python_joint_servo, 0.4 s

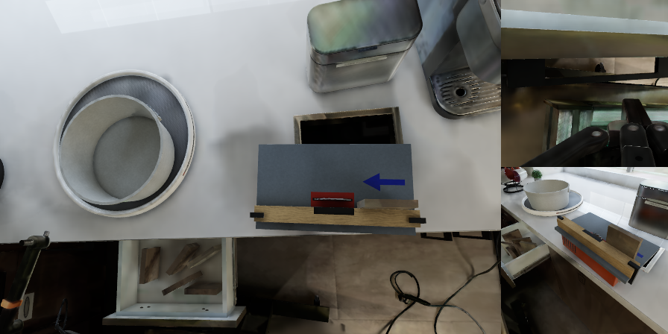R joints 30 -10 54 -160 -13 128 -98, 97 243 -8, 24 -45 -86, 10 -87 49, 0. Camera 456 -173 881, 17 17 -97, 9 -98 -16
arm.servo_j([0.526, -0.175, 0.942, -2.801, -0.226, 2.236, -1.702])
arm.gripper.move(0.000)

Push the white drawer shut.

arm.servo_j([0.491, -0.109, 0.954, -2.805, -0.294, 2.287, -1.643])
